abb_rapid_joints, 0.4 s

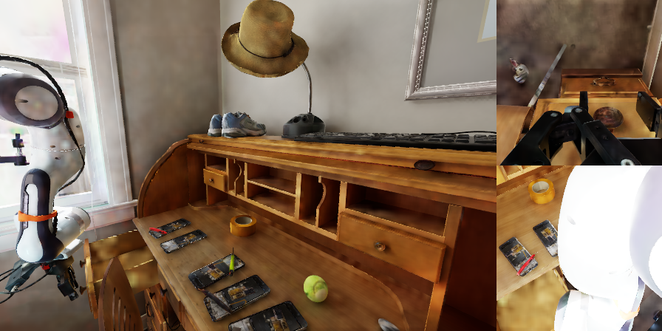R joints 6 46 17 -131 -113 162 142, 346 228 63, 18 -3 -98, 22 98 1, 49. Camera 232 -642 638, 78 60 -19, 61 -79 0
MoveAbsJ [6.2,46.2,17.4,-131.4,-112.6,162.3,141.5], vmax, fine, tool0;
g_MoveTo 49.1;

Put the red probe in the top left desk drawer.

MoveAbsJ [5.4,33.3,17.7,-140.0,-96.8,166.0,127.3], vmax, fine, tool0;
g_MoveTo 48.6;
